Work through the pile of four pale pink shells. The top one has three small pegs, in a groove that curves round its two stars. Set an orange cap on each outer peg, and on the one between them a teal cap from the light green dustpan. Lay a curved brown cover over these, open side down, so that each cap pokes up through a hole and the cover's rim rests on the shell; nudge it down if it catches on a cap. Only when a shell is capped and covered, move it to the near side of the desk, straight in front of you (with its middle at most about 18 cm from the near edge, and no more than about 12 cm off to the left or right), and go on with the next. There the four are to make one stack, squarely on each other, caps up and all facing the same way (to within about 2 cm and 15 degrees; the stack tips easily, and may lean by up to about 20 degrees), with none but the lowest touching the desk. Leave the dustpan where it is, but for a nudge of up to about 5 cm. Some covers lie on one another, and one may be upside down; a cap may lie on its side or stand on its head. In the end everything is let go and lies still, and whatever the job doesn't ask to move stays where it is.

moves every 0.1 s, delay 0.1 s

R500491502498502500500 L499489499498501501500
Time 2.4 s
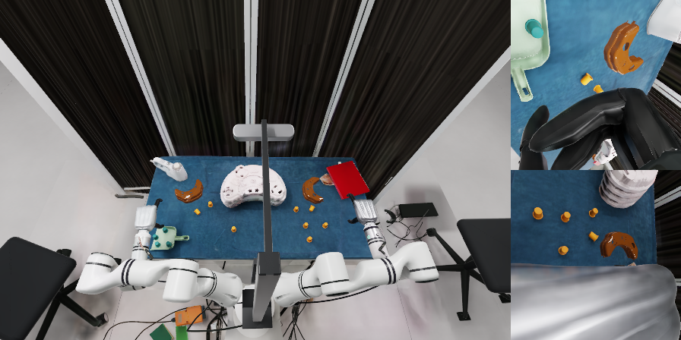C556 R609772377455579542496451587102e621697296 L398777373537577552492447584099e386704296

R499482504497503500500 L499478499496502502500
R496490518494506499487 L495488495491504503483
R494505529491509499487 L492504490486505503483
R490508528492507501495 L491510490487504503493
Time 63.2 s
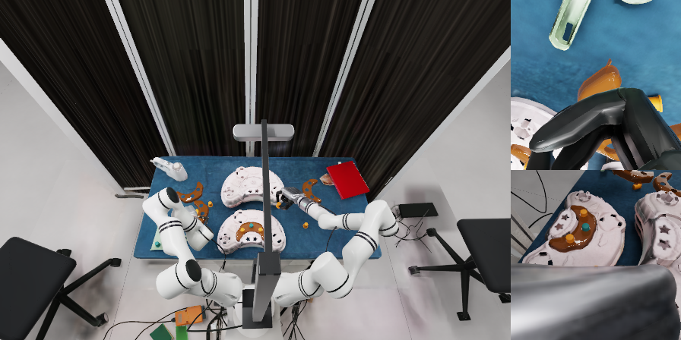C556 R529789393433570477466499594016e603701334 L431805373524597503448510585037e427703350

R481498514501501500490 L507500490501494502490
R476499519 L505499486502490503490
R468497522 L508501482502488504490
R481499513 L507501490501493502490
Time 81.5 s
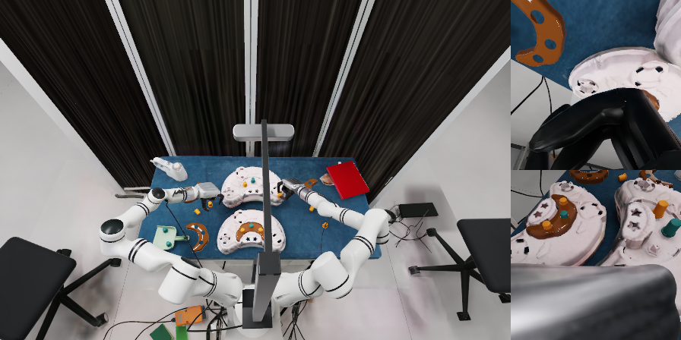C556 R532792408433570477466498594016e604713332 L453782382523588459579507561054e392701318

R482494515501501501490 L481502483501506500509
R478495518 L478504479502509500509
R473493521 L474506474501510499507
R481495515 L483503483500506499505
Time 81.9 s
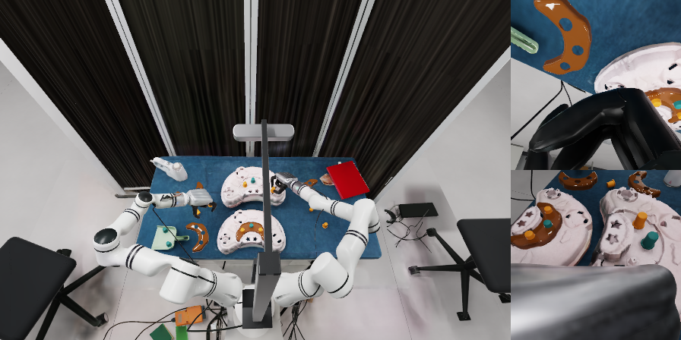C556 R525790414432570478467497595016e597711339 L445784375518589459585506552059e390704312

R481496514 L490515490500504499506
R478497517 L492527491502506500506e501526499
R473494520501500500490 L490534488500506500505
R482497512 L495521493500504499505
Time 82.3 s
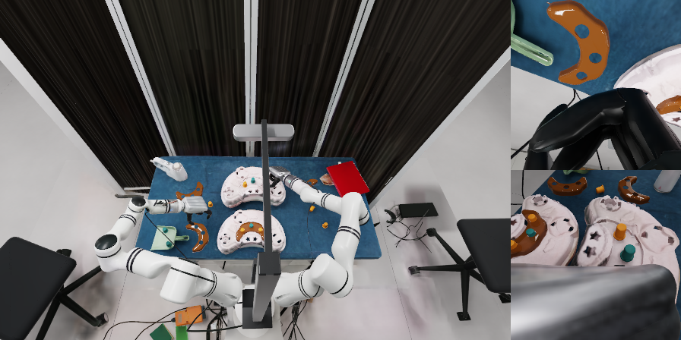C556 R517788421432570479468497595016e588710345 L439791370514590459590506544061e390710311

R490504505 L499522498500502499505
R496509503 L501527500500502500500
R495509502 L501528498500502500500
R497508502 L502522499
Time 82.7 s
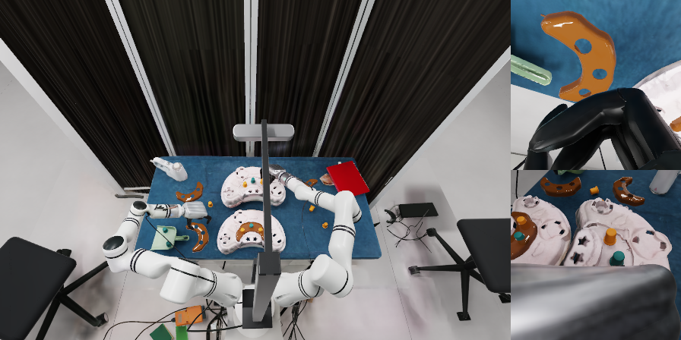C556 R513790424432570479468496595016e583712347 L438802369512591460592505540062e392719313

R498506502 L501518499499501499500
R498504500 L501514499499502500500
L501512499
L501509499
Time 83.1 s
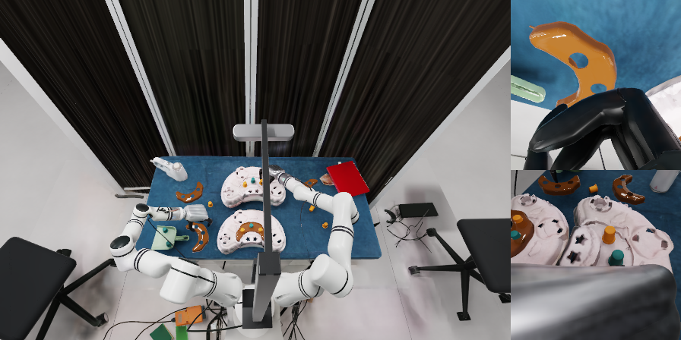C556 R512791425432570479468497595016e582714347 L438808369512590459592505538062e394724315

L501508499
L501508500500501500500
L501508499
L500508499
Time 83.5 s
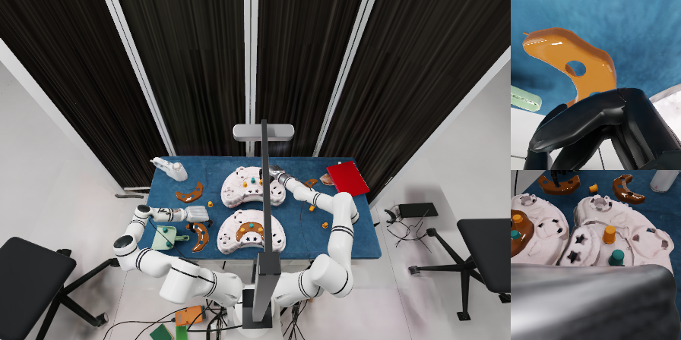C556 R512791425432570479468497595016e582714347 L438811369512590459592505538062e396726315

L500505499500501500500
L501502499
L501501500
hold
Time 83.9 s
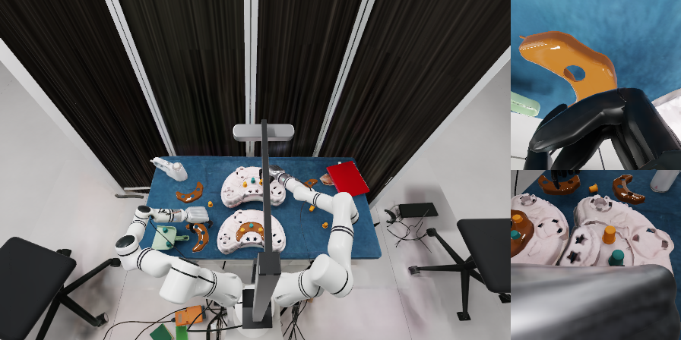C556 R512791425432570479468497595016e582714347 L438813369511591459593505537062e396727316

hold
hold
hold
R501503501 L500504498501498499500
R502506501 L499509497501496499500
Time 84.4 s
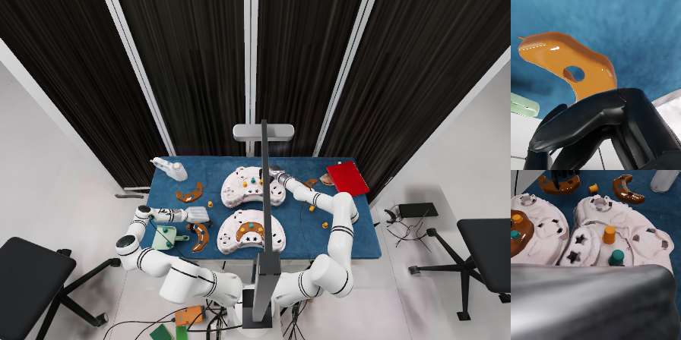C556 R512792425432570479467496594016e582715347 L439813369512591460593505538062e397728316

R503507501 L498512498500496499500
R502506501 L499511500501497499500
R501503500500501500504 L500509500
R501502500 L500508501
